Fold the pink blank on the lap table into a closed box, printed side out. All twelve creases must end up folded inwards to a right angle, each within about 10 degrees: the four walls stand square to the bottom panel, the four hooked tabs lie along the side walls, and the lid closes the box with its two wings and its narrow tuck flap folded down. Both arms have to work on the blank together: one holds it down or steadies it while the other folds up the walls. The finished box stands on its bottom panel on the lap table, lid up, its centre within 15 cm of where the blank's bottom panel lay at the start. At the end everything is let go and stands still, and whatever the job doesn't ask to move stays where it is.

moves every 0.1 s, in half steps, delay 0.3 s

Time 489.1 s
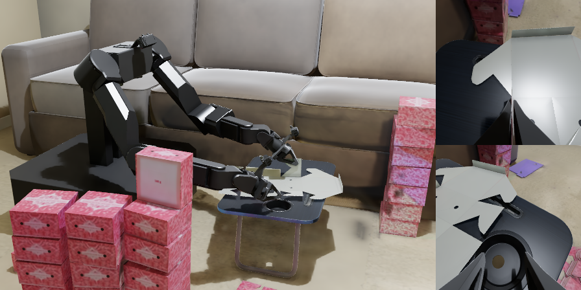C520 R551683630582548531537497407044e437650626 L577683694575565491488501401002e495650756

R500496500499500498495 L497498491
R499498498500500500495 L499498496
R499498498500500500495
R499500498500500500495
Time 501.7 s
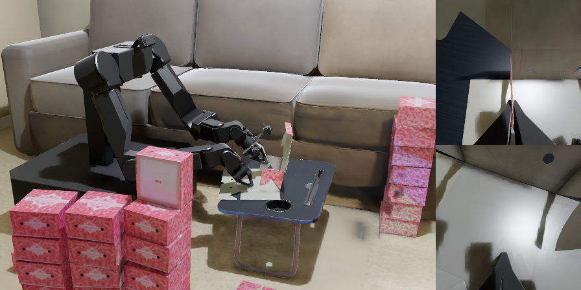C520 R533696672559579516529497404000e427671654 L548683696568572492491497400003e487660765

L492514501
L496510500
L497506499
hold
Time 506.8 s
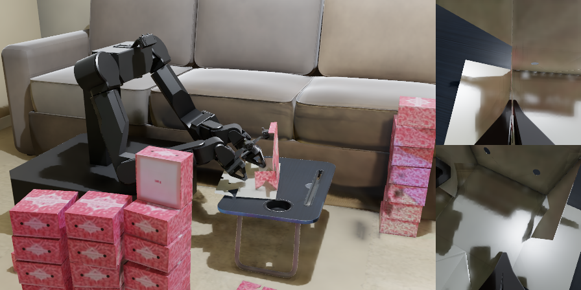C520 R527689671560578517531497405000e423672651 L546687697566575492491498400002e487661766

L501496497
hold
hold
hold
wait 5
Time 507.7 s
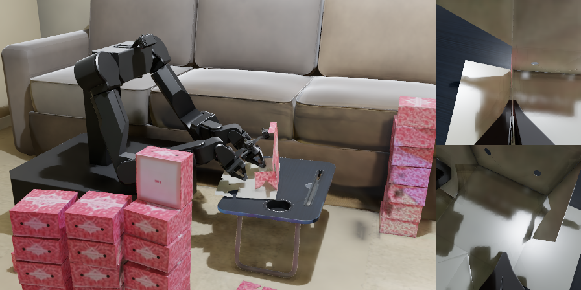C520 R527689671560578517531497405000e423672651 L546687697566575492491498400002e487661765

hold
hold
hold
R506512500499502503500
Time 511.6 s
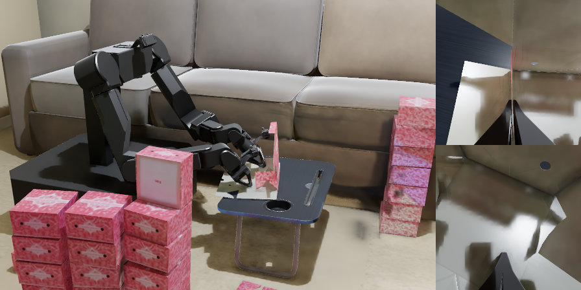C520 R532696672559579515529497404000e427671652 L546686697566575492491498400002e487660765

R497508497 L505498502503502508499
R497506497 L503500503
R497508497
R497506497
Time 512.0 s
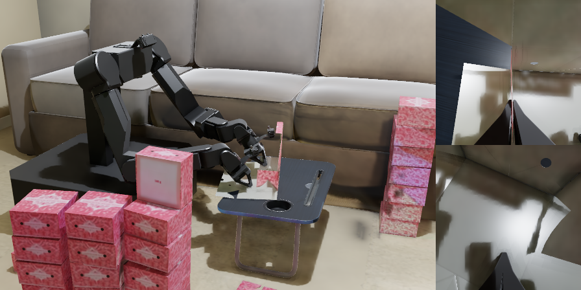C520 R532696672559579515529497404000e427671652 L547685697557582494491498400002e491656764

R497508497
R497506497
R497506497
R497506497
R497506497
R497506497
R497506497
R497506497
R497506497
R497506497 L500500500500500500523
R497506497 L500500500500500500523
R497506497 L500500500500500500517
R497506497
R497506497
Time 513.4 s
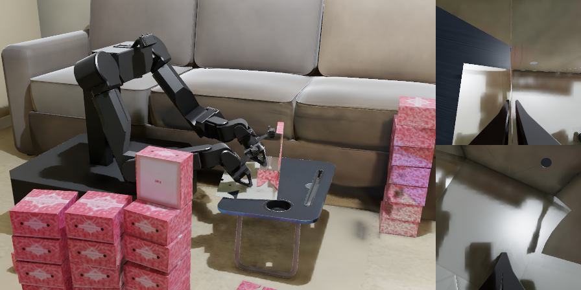C520 R532696672559579515529497404000e427671652 L547685696557582494490499400022e492656764

R497506497
R497506497
R497506497 L478468504498498501536
R497506499 L458438507498498501536
R497506497 L469436503484506491540
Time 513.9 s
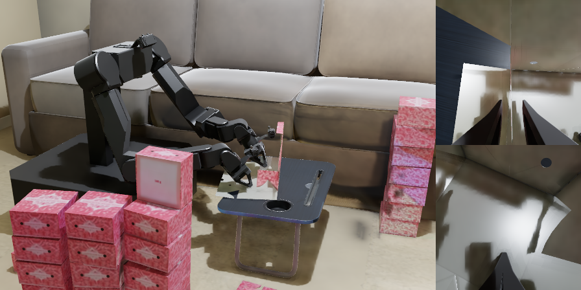C520 R532696672559579515529497404000e427671652 L547685696557582494490499400024e492656764

R497506497 L490462512469506486522
R497506497 L489490528463502492510
R497506497 L479512535465500498500e439556561
R497506497 L483504534464500496500e437552555
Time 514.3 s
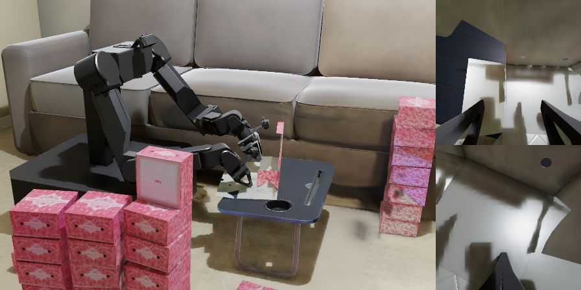C520 R532696672559579515529497404000e427671652 L542674696559580487489492401072e493655767

R497506497 L490494531464500494500
R497506497 L490498536464498494500
R497506497 L488504538466498495500
R497506497 L492512541467496502500
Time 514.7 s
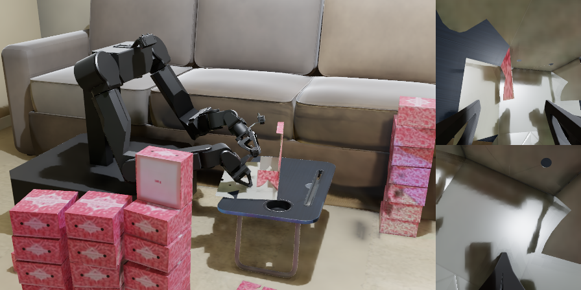C520 R532696672559579515529497404000e427671652 L540674699562570466485468407077e483664777

R497506497 L499516543466496506500
R497506497 L504520545469496507500
R497506497 L504524545471496508500
R497506497 L505526547471496508500
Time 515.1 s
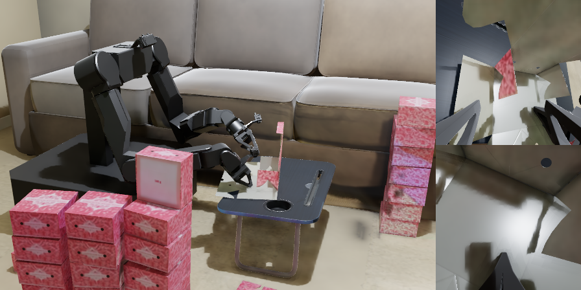C520 R532696672559579515529497404000e427671652 L539673703562556445483442420077e468672784

R497506497 L505530547471494508500
R497506497 L506536551472494510500
R497506497 L505544547473496512500
R497506497 L508544544473494512500
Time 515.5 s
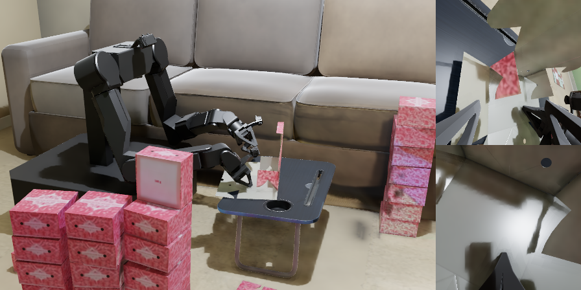C520 R532696672559579515529497404000e427671652 L540673708560542432483424438077e458676789

R497506497 L506544538473496512500
R497506497 L515546518484496510500
R497506497 L524550495496494508500
R497506497 L527538469498496507500
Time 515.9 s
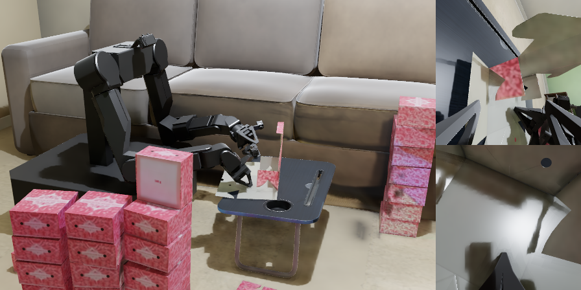C520 R532696672559579515529497404000e427671652 L541675714558527423486410458077e452678791

R497506497 L535522455
R497506497 L522498460515500499500
R497506497 L500492466527500499500
R497506499 L488478468530502493500e522496479
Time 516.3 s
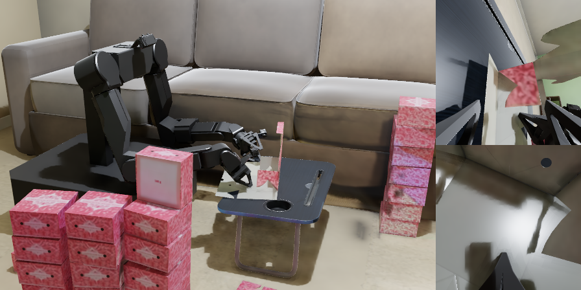C520 R532696672559579515529497404000e427671652 L546682712559527424490409460077e452678789

R497506497 L490468467533502490500
R497506497 L493470462531502491500
R497506497 L490476461533504490500
R497506497 L489482464533502492500
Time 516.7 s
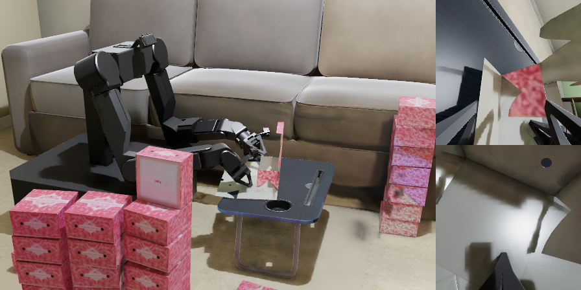C520 R532696672559579515529497404000e427671652 L548682706561544434490422438077e460676784

R497506497 L489486466533502492500
R497506497 L490488461533504492500
R497506497 L490492461533502492500
R497506497 L491498463534502494500
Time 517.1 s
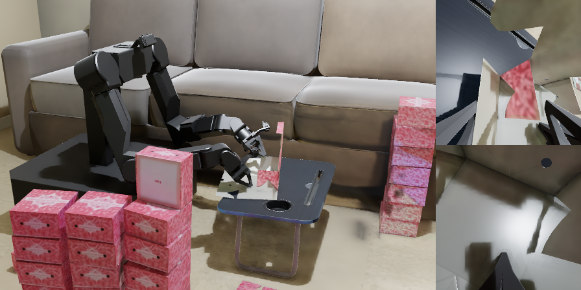C520 R532696672559579515529497404000e427671652 L547680702563556446487439421077e467673780

R497506499 L489510466537502495500
R497506497 L495514474537502495492
R497506499 L496516478535500496492
R497506497 L498516490530500495485
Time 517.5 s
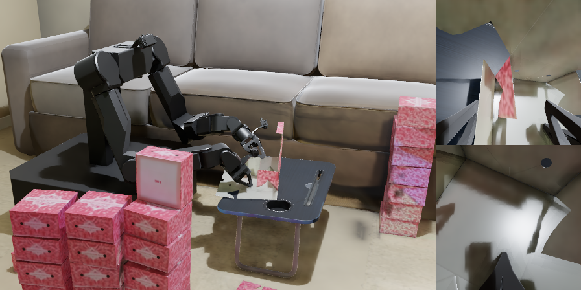C520 R532696672559579515529497404000e427671652 L546678696567564462484462409077e476668774

R497506497 L497516492525502497486
R497506497 L500514506520500497485
R497506497 L502510512518498498485
R497506497 L504508516516498496485
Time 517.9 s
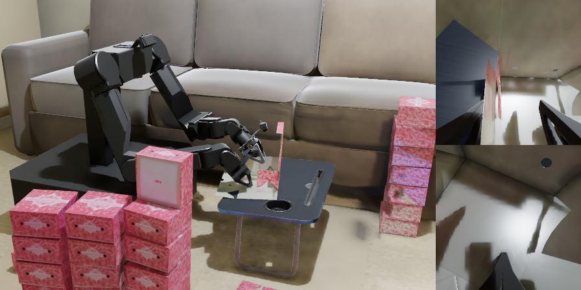C520 R532696672559579515529497404000e427671652 L545679693569569476483483403060e484663769

R497506497 L506506515514500497485e503498503
R497506499 L507506519512498498485
R497506497 L506510521506496500485
R497506497 L507508525506498500486
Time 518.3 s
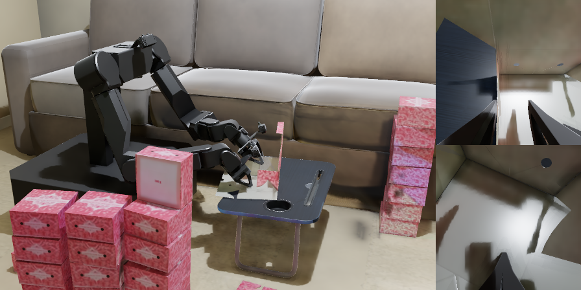C520 R532696672559579515529497404000e427671652 L545680694570569484482495402032e486661768

R497506497 L505508519506498500488
R497506497 L505504513504498499491
R497506497 L501502502502500499495
R497506497
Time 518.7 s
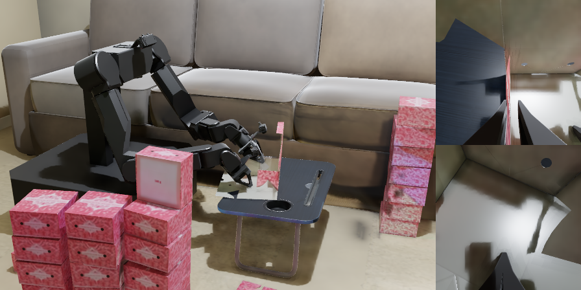C520 R532696672559579515529497404000e427671652 L545681697570570487484499401006e487661768

R496506500
R497506499
R495506498
R496506500
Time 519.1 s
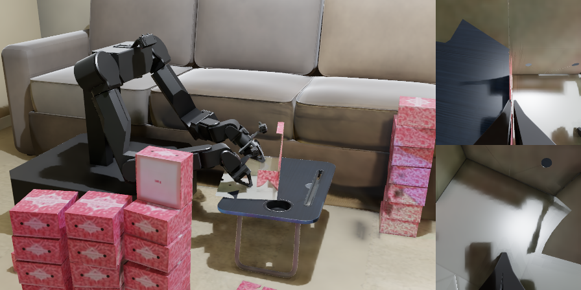C520 R532696671559579515529497404000e427671652 L546681697571570488484499401002e487661769

R496506500
R496506500
R496506500
R497506499
R496506500
R497506499
R497506499
R497498499
R498492501
R492468501502502495500
R486444503504504488500
R480424503505504483500
R483404500505502479500
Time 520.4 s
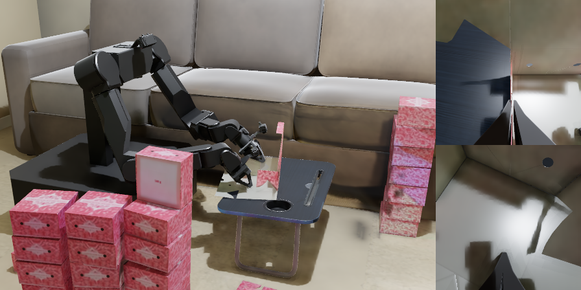C520 R531696671557581514529497404000e426671652 L546681697571570488484499401002e487661769

R494394477505502473540
R492402454504504471540
R487424441501504478540
R484428440499504479540
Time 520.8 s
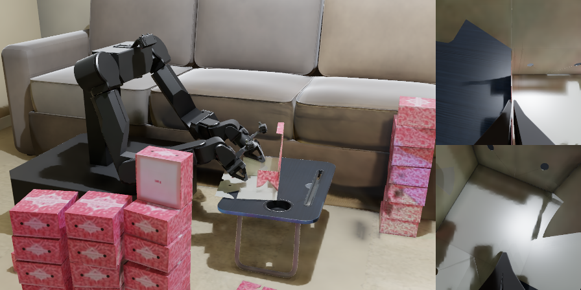C520 R528685672562576517527500404009e423673652 L546681697571570488484499401002e487661769

R486420443502504476535
R486424450501504478520
R490442461512512485506 L505500496500506500499
R497452480526518490500 L511498490500514500499
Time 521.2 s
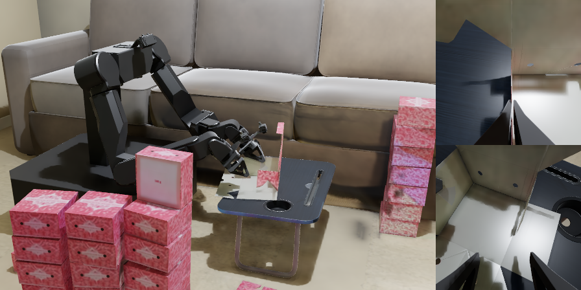C520 R525676663570569518525500403071e419672648 L546681697571570488484499401002e487661769

R498460488530520493500 L514498493500514500499
R504458505533520492500 L518498498500512500499
R504458505535520491500 L515500505492506503499
R503458501533520490500 L513500517483500506499
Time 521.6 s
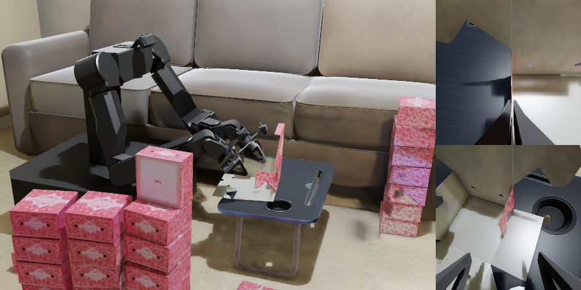C520 R524671655573566518513513402076e417673649 L546681694570569482475500403002e488660770

R500460496531522493500 L510498522479498506499
R502458499533520492500e505506526 L503500525479498506499
R504456499533522490500e504504522 L498500518479500506499
R500458494529522492500 L498498518479498506499
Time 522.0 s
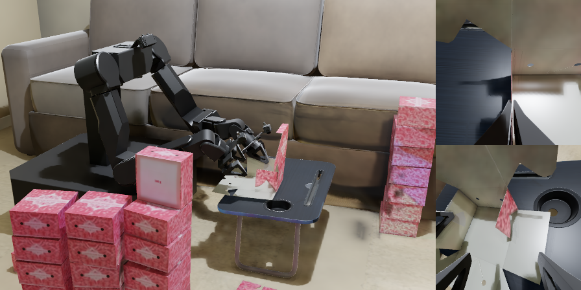C520 R525670654575562522497537407076e419675656 L550681695567570474472491404002e487661773

R501456497533520490500 L497498516486498503499
R502458499533522490500 L497496510
R499472485532514488500e492502501 L498496505
R496482482532504482500e478502480 L498496505
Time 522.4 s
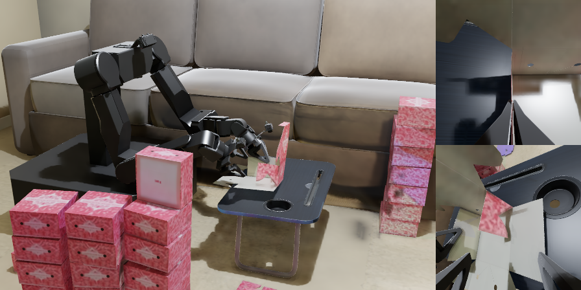C520 R525668654578557525483558420076e420676660 L550681697564568466472479406002e484663777

R486508456523504487500 L498496505
R485522452528504490500 L500496504
R488522455531504491500 L501496502
R490518457531504491500
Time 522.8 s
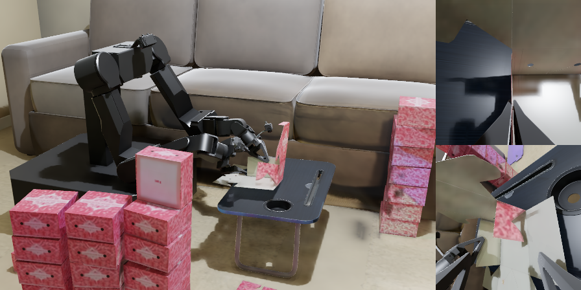C520 R526665654583545534485576436076e420676663 L549682697564568465472479406002e483664777

R490518455530504489500
R490520455530506489500e482500481
R490522455531506491500e486498480
R489524457527502492500
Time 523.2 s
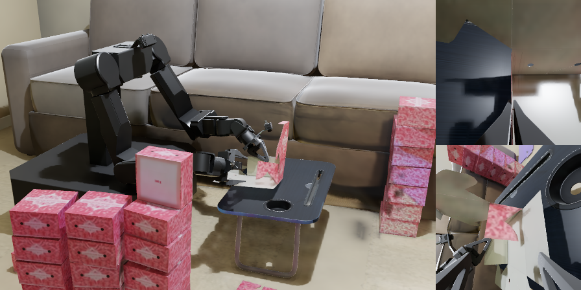C520 R525671649585527545493591460076e417677663 L549681698565568465473478406002e483664778

R513514476516504496500
R531502493
R534478500497504492500
R538464505497502491500
